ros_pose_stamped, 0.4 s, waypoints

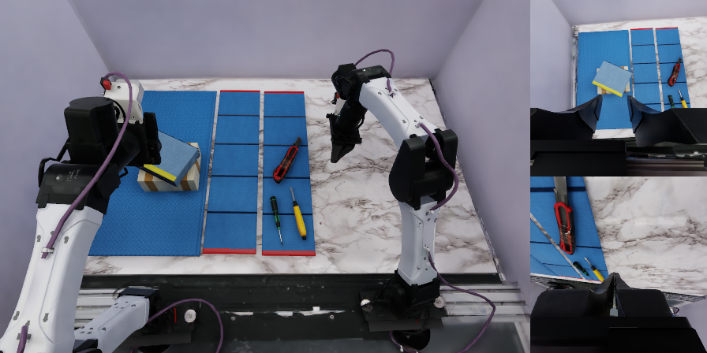R 384 -183 105, -4 15 -99, -8 -99 -14, 0. L 316 275 296, 84 -7 -54, -10 -100 -1, 48. Camera -94 40 851, 49 -3 -87, -6 -100 0
right_pose: {position: {x: 0.3838, y: -0.1828, z: 0.1054}, orientation: {x: -0.996, y: 0.041, z: 0.021, w: 0.073}}
right_gripper: {position: 0.0000}
left_pose: {position: {x: 0.3160, y: 0.2751, z: 0.2962}, orientation: {x: 0.876, y: -0.045, z: 0.480, w: 0.017}}
left_gripper: {position: 0.0480}

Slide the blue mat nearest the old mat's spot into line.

right_pose: {position: {x: 0.3855, y: -0.1583, z: 0.1282}, orientation: {x: -0.992, y: 0.030, z: 0.000, w: 0.123}}
left_pose: {position: {x: 0.3158, y: 0.2745, z: 0.2963}, orientation: {x: 0.878, y: -0.046, z: 0.476, w: 0.019}}
left_gripper: {position: 0.0483}
